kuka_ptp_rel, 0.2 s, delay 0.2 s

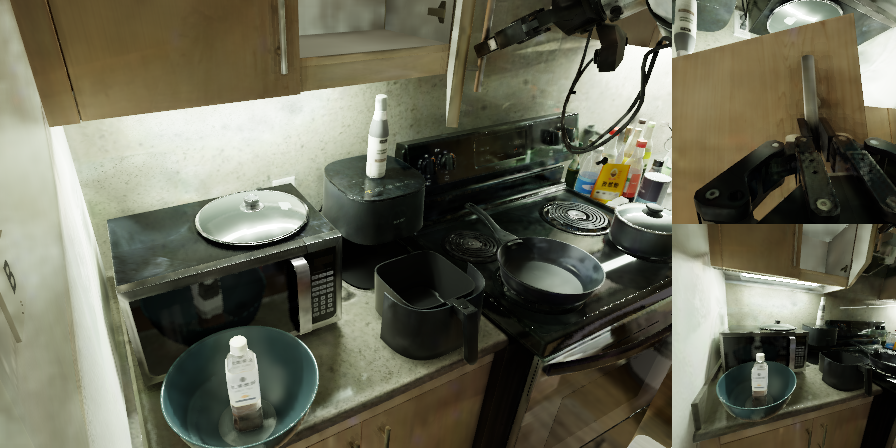R joints -4 -33 -15 -110 30 126 -43, 498 -114 703, 83 26 -50, -29 96 1, 14. Camera 45 566 827, 67 -55 -50, -63 -77 0

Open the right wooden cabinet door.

PTP_REL {A1 -0.25, A2 -1.07, A3 -0.29, A4 -0.82, A5 -0.07, A6 -0.44, A7 -0.23}
GRIP(43.7)
